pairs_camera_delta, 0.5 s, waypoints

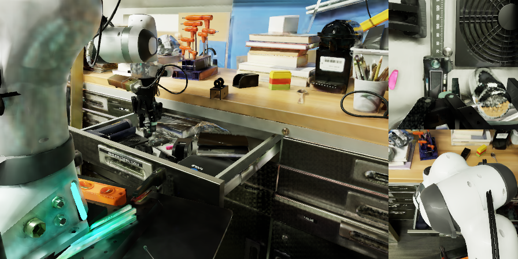R -154 -7 1001, 0 94 34, -69 -25 68, 57. Camera 584, 0 -94 -35

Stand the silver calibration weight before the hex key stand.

position x=+2 y=+6 z=+14 rotation rx=+0.9 ry=+0.0 rz=-0.4 grip=-1
